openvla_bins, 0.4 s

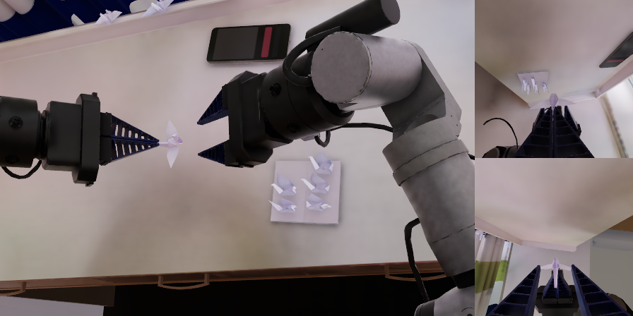R -46 -29 688, -60 21 77, 5 97 -22, 45. L -124 -21 695, 85 7 52, -5 -97 22, 4. Camera 726, -31 -33 -89

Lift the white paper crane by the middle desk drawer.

128 128 128 128 128 128 114 137 139 162 113 100 143 7
